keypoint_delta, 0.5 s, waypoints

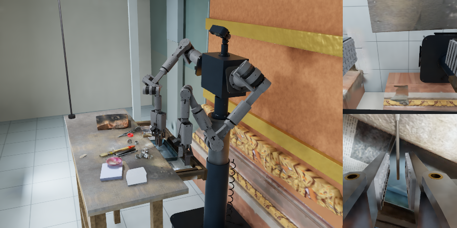R -75 820 1742, 0 100 1, -71 0 71, 16. L 57 723 1341, -1 100 -2, -31 1 95, 81. Camera 836, 0 34 94, 100 0 0

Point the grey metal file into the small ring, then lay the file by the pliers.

R500506500489499513512499491 L502500498500500500500500500
